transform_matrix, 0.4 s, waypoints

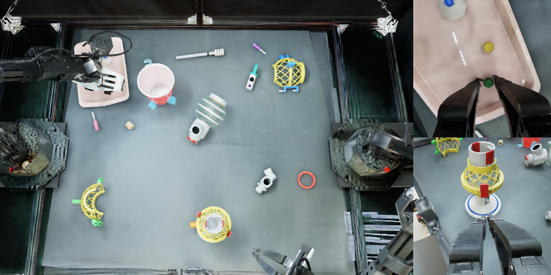R -258 -139 109, 52 78 -34, 83 -56 0, 0. L 205 274 18, 25 -6 -97, -23 -97 0, 12. Camera -207 -15 934, 27 -1 -96, 0 -100 1
right matrix: 0.192 0.831 0.522 -0.258 0.281 -0.557 0.782 -0.139 0.940 -0.003 -0.340 0.109; gripper: 0.000
left matrix: 0.942 -0.228 0.245 0.205 -0.220 -0.974 -0.056 0.274 0.252 -0.001 -0.968 0.018; gripper: 0.012

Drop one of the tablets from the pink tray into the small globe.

right matrix: 0.192 0.831 0.523 -0.258 0.281 -0.557 0.782 -0.139 0.940 -0.003 -0.340 0.109
left matrix: 0.938 -0.235 0.254 0.205 -0.226 -0.972 -0.065 0.272 0.262 0.003 -0.965 0.058; gripper: 0.007
